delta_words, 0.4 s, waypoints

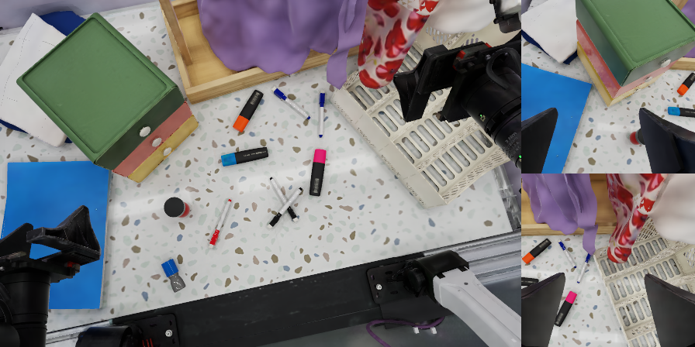R 229 430 226, -26 44 86, 96 1 28, 87. L -301 490 22, -23 32 92, 95 -15 29, 87. Camera 758, 0 98 18, 100 0 0

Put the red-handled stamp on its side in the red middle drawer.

R left 28 down 22 near 11 ccw 8 tipleft 1
